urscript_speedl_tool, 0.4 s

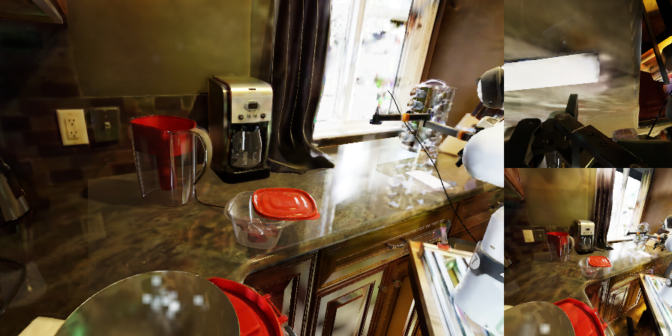R 818 346 969, -68 69 -24, 22 -12 -97, 81. Camera 425, 1 36 93, 100 -4 0

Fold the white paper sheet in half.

speedl(in_tool([-0.062, 0.009, -0.077, 0.02, 0.54, 0.05]), a=5)
rq_move(0)
